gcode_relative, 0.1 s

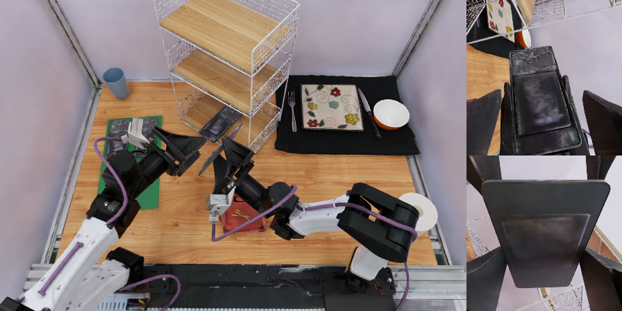R 262 59 276, 56 77 31, -1 -36 93, 75. L 259 113 298, 78 -62 -6, -15 -28 95, 86. Camera -162 5 971, 51 2 -86, 1 -100 -2

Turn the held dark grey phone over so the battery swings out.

T1 G91 G1 X0.4 Y0.1 Z0.2 A-0.6 B-0.8 C-0.2 S34.7
T2 G91 G1 X-1.8 Y-2.1 Z-0.2 A0.0 B0.1 C-0.5 S87.0
